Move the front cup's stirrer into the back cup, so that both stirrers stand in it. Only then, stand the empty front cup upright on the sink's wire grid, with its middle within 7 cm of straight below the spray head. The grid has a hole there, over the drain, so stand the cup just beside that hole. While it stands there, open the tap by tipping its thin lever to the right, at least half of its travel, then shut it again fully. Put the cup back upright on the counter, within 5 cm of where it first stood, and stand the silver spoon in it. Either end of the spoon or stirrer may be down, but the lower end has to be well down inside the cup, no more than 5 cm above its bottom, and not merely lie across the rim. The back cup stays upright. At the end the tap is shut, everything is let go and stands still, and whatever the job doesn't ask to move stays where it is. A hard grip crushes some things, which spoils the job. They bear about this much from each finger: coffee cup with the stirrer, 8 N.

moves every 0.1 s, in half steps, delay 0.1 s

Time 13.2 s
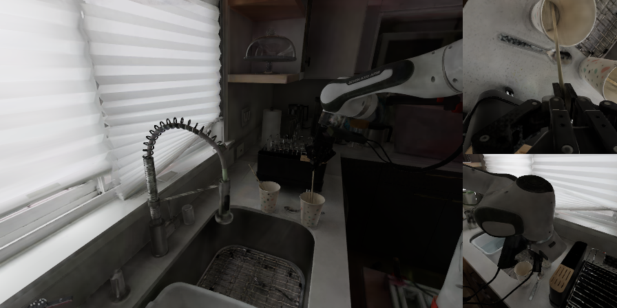C521 R580595450475597493406474478005e635506343

R502504494502498501495
R502504494500498500495
R502504494
R501504496
R502504499
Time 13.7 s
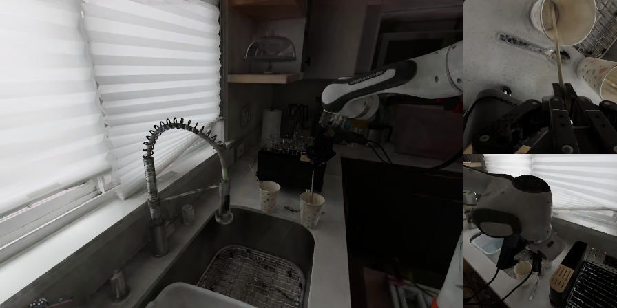C521 R580595449474596494406473477005e636506342

R502504499
R502460499
R502416499
R502372499
R505338504
R504330507
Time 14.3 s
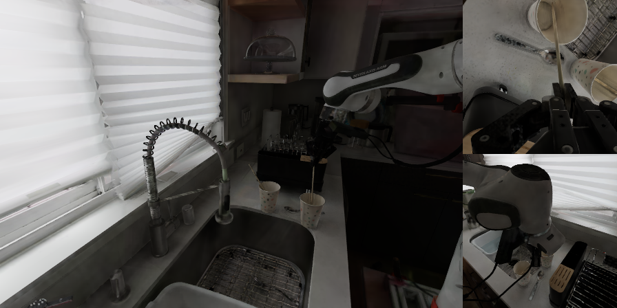C521 R579584448473596493407472475005e637506341

R502336509499506496495
R478370519504496495495
R453400526508484492495
R428438534513474491495
R416464541516468488495
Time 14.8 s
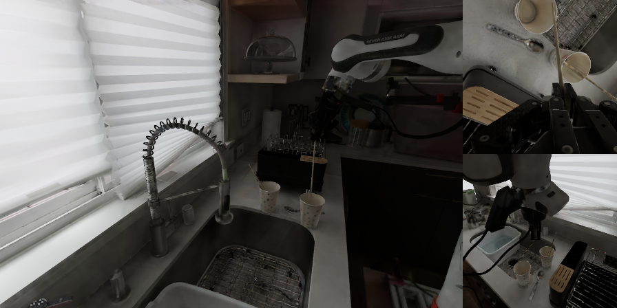C521 R574561449471596496410472467005e636506340

R430482541511472489495
R429486547513470489495
R427484552517468490495
R439482547517472492495
R428480548516470494495
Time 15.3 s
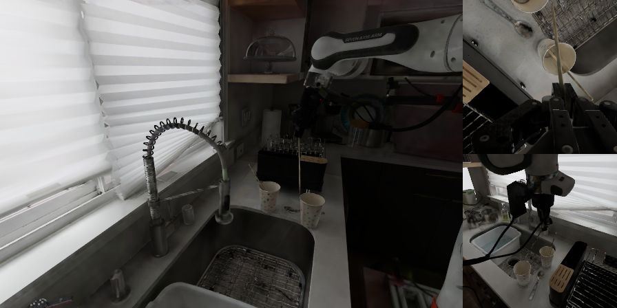C521 R559561452475597498418478448005e629507346

R422480549519468493495
R433480548516472494495
R426482548516472494495
R429482547516472494495
R431482547516472496495
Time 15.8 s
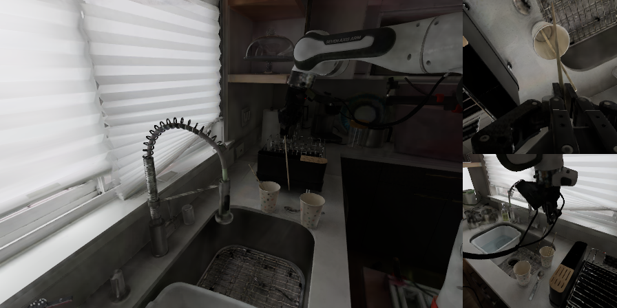C521 R547560456477597502429485431005e622508351

R447482539513480497495
R454484537511484497495
R459484534509486498495
R460482530509486498495
R463484529509488498495
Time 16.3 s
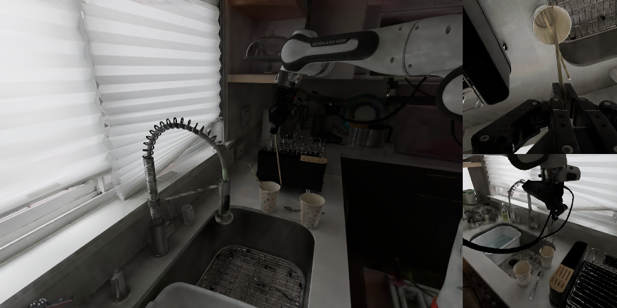C521 R540559459478597505437490423005e617510354

R465486528507490498495
R468486526507490498495
R470486527506490500495
R470486525506492500495
R473486524506492500495
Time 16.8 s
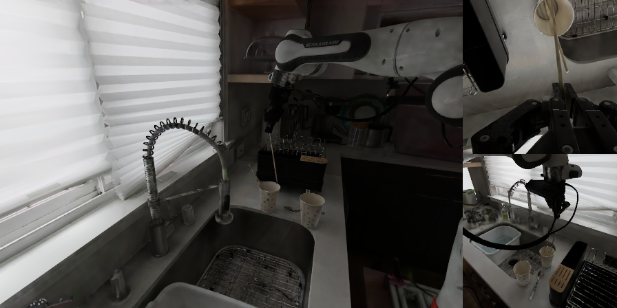C521 R535559460478597507443493418005e614511356

R477486523504496499495
R482488520
R486488519
R489488518
R489488516
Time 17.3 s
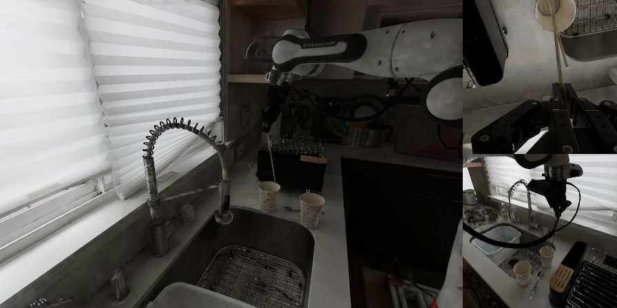C521 R534558461478597508444494417005e612511357

R489488516
R492490514
R495492509
R501496504
R504498501
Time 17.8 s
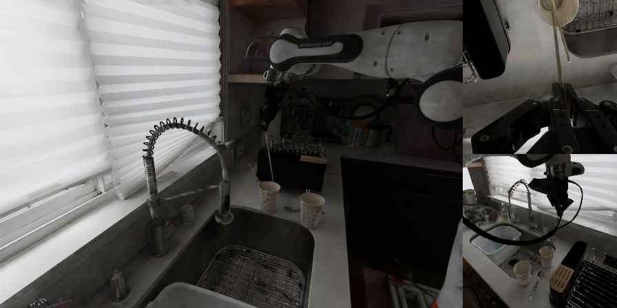C521 R532557463479597509444496417005e611512358

R504498499
R504498499
R503500497
hold
hold
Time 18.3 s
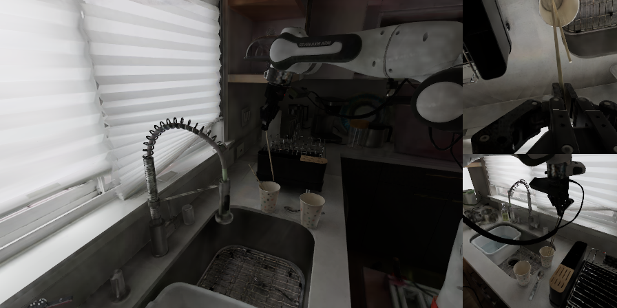C521 R532557463479597508444495417005e611512358

hold
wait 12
R498528499
R496558501
R495570505
R495586503
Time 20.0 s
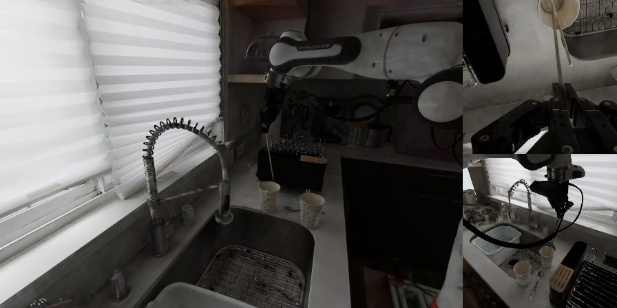C521 R532563463479597508444494417005e611512358

R497588503
R498582501
R498572499
R497560497
R497548497
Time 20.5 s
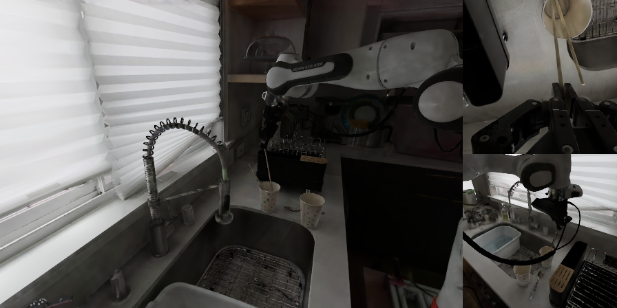C521 R532579464480598507444495417005e611512358

R497538497
R496524499
R496518499
R496514499
R496514501
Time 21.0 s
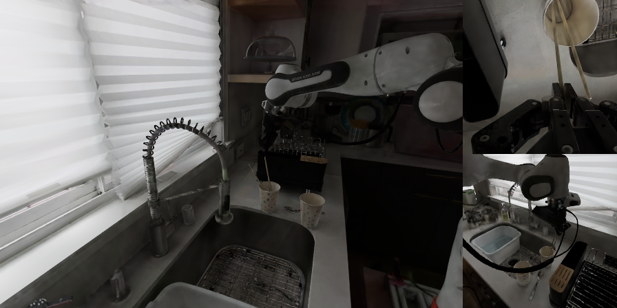C521 R533585464480598507444495417005e611512358

R494516500
R494516500
R494516500
R493510502503498503523
R495504503503498503523
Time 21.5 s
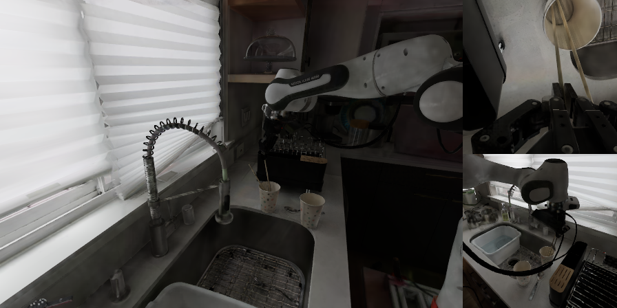C521 R533588463479598508444495417007e611512358

R495500503501500502521
R495498503501500502512
R495496503
R495496503
R497496503
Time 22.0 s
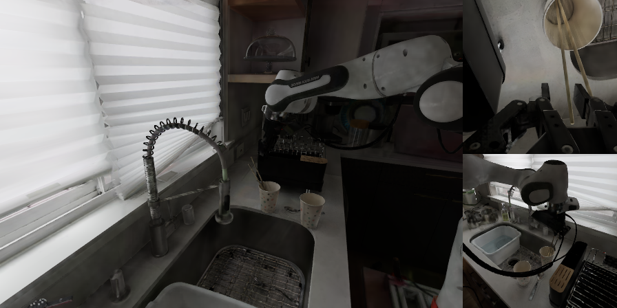C521 R532589463479597508444494417028e611512358

hold
hold
hold
hold
hold
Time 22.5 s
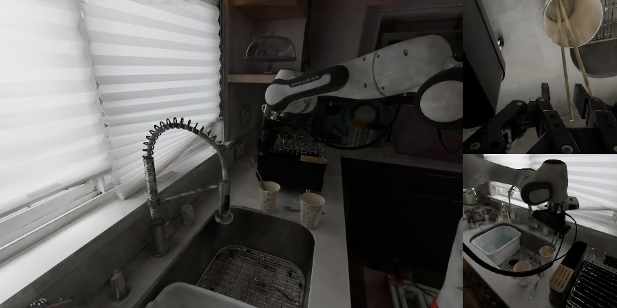C521 R532588464478597508444494417028e611512357

hold
hold
hold
hold
R510464493
R522428488
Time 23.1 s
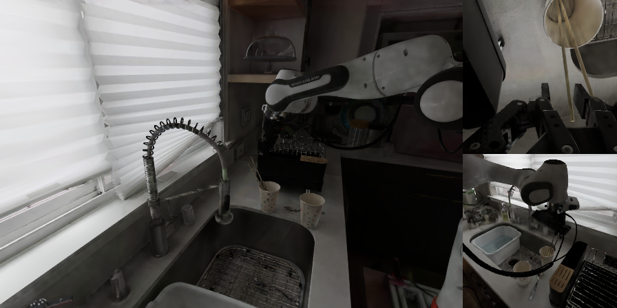C521 R532588464478597508444494417028e612511356

R545430467502496501506
R566444450502490499506
R571470447504488495505
R578500437504486495500
R581516431504486495500
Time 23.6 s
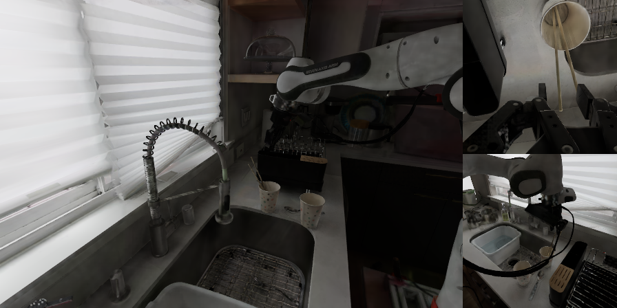C521 R540578458475596509448495414035e621508350

R579524433505486495500
R581532433507488498500
R578538435507488498500
R575540440507490498500
R572548443507492498500
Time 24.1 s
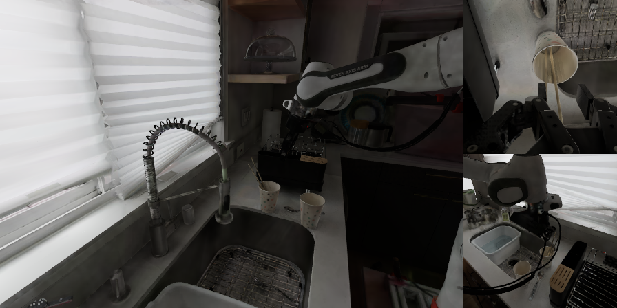C521 R552584446475596508455496411035e633506341

R569556447507494498500
R565558452505496497500
R565562452505496497500
R562562455505496497500
R559558458504496499500
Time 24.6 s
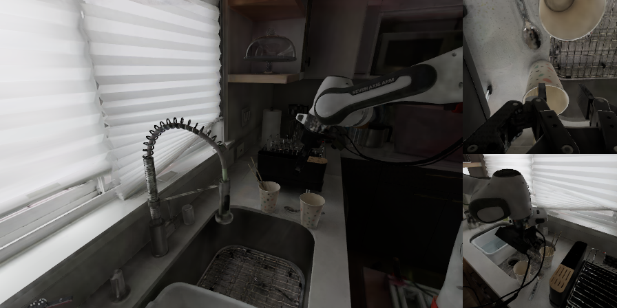C521 R563595436475596509458497409035e642506333

R547540472
R542532476
R538526484504498499500
R535524487
R534522491
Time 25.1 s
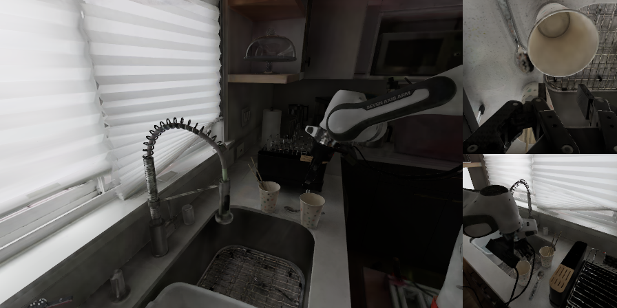C521 R569603430474596509460498408035e647507328

R530516496
R527512499505498497500
R525510501
R523510500
R522508502
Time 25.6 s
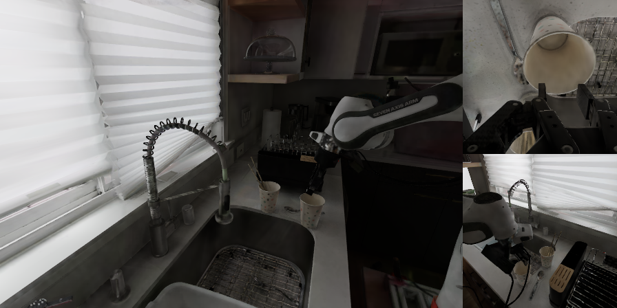C521 R571607427474596510461499408035e650508326

R522508502
R519502507
R516500509
R513496512
R513496514
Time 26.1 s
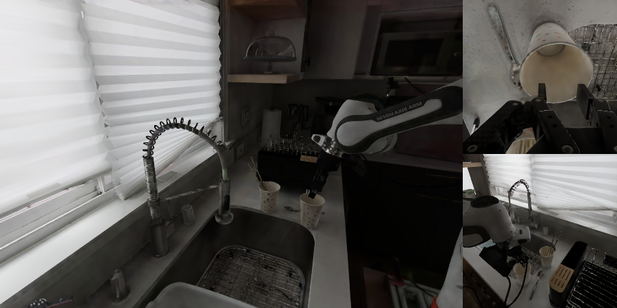C521 R573608426474596510461499408035e651508325

R513494514
R513494514
R509494511
R504494507
R499496504
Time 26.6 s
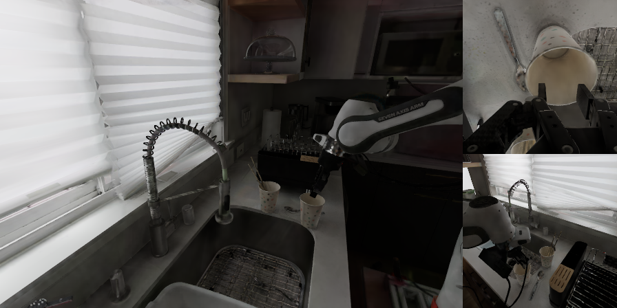C521 R575608427475596511461501408035e651508325

R495498503
R496498501
R496498501
R496498501
hold
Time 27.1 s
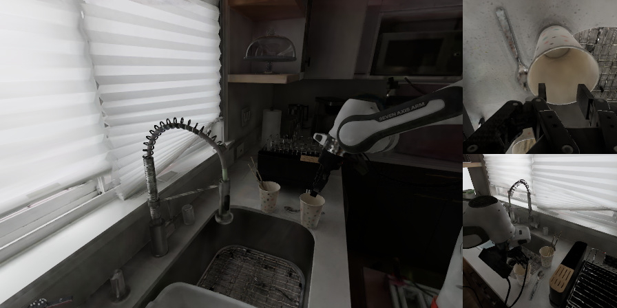C521 R574607428475596512461501408035e652508325

hold
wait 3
R500508500
R500514500
R498520499
R498524499
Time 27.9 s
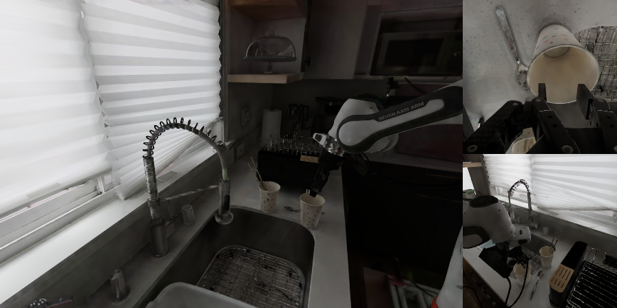C521 R574608428475596511461500408035e651508325

R496526499
R496526499
R496526499
R496528499
R495530496
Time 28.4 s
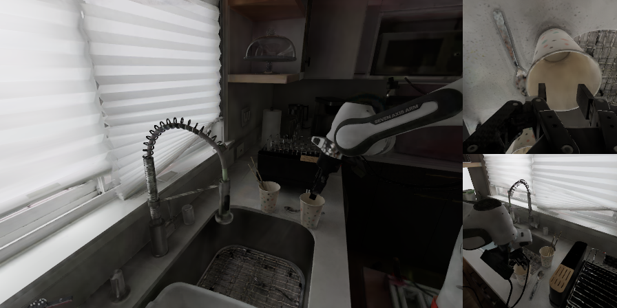C521 R574611428476597510461500408035e650508327

R495530496
R495530496
R495528496
R495528496
R495524496
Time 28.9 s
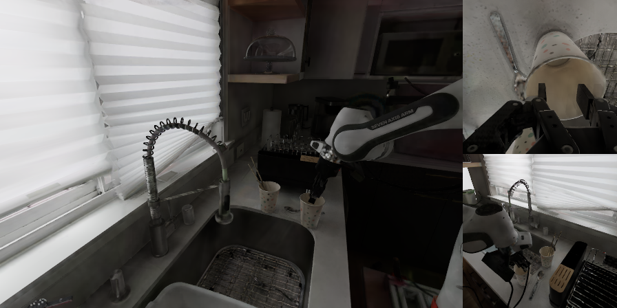C521 R574615427477597510461500408035e649507329

R497518497501500504516
R497512497501500504517
R497508497501500504513
R497508497
R497508497
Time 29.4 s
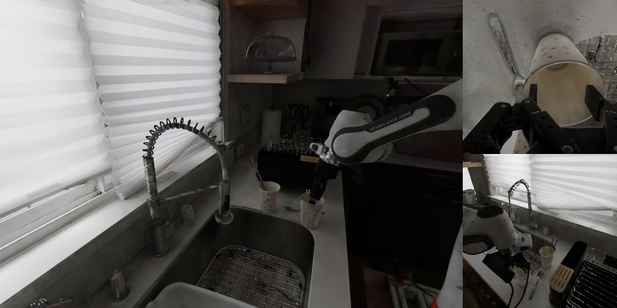C521 R574616427477597510461500408052e648507329

R497506497
R497504497
hold
hold
hold
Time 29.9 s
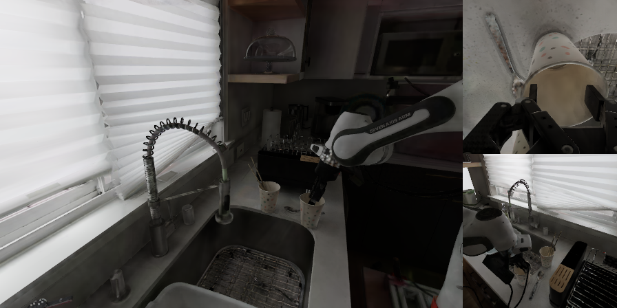C521 R573617427475596510461500408052e648507329

hold
R501506498
R502512499
R502512499
R502514499
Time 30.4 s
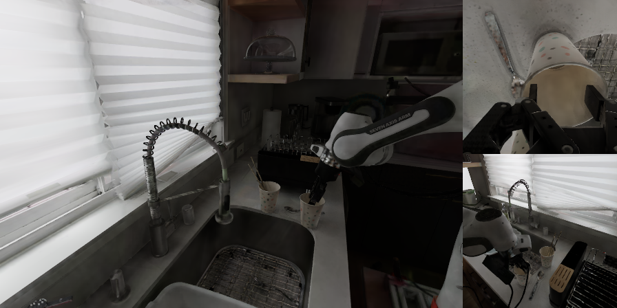C521 R573618427475596511461500408052e648507329

R502516501
R502514501
R502516501
R501516498
R502516499
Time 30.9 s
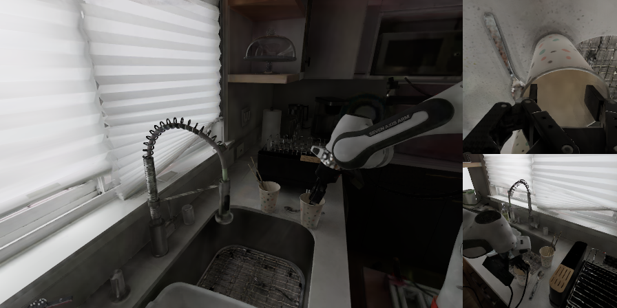C521 R573619427474596511461500408052e648507330

R503518497
R503520497
R503522497
R503522497
R503520497
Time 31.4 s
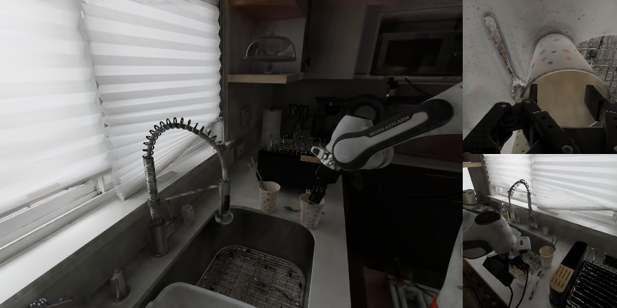C521 R573620427474596512461501408052e648507330

R500500500500500500500
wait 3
R500460500
R500420500
R500422500
R503434497
R507462496
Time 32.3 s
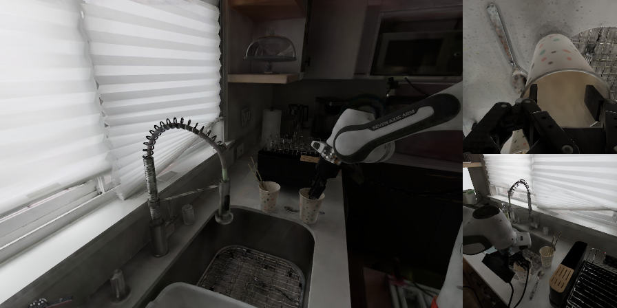C521 R572612427471595512462500407052e650508328

R510482494500502494500
R511490497498504493500
R511492497498504493500
R511490499500504494500
R508490502
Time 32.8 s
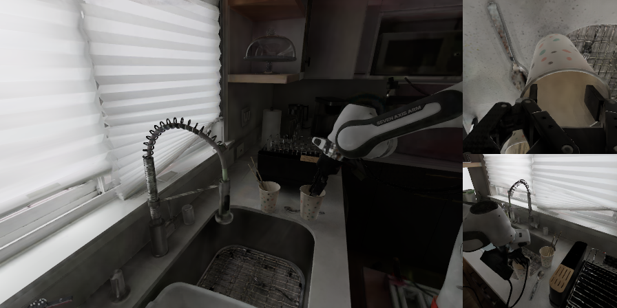C521 R573610427473596511462500407052e652508326

R504494501
hold
hold
hold
hold
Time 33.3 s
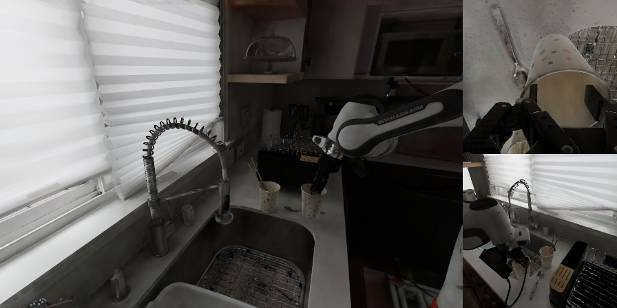C521 R573609427474596512461501408052e651508325

R473500484500498500500
R448496469499496502500
R425494456499492502500
R434496461499494502500
R426500459497494503500
R422502460497494503500
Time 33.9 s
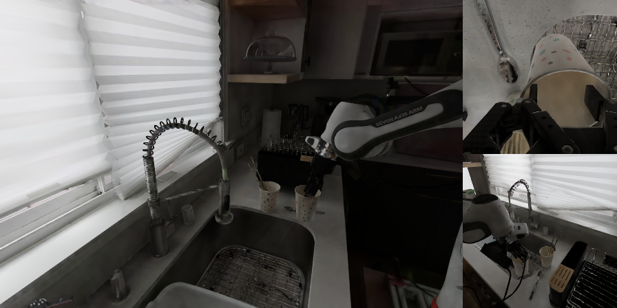C521 R565609421475596512464502407052e650508326

R414504459496494505500
R406514459496492505500
R401526462496492505500
R398534465499492504500
R397546469499492504500
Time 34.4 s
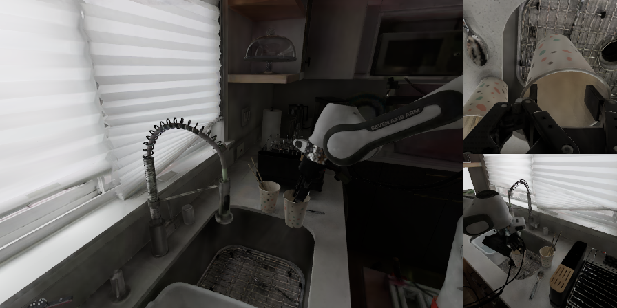C521 R551610412474596510469501405052e647507328

R395552473499492504500
R397556475497492503500
R417546485497494503500
R419548486497496503500
R417550485499496504500
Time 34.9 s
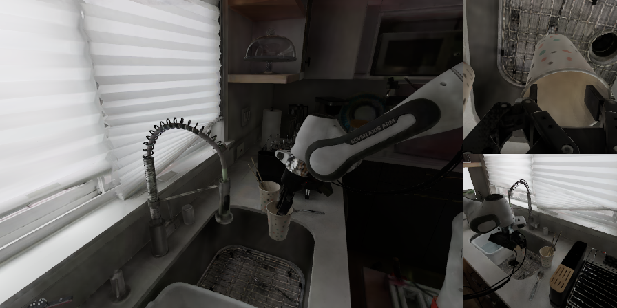C521 R537617406474596508475501403052e638506334

R408556479499494504500
R420550482499494504500
R420556482499494504500
R419562484499494504500
R414568482499492504500
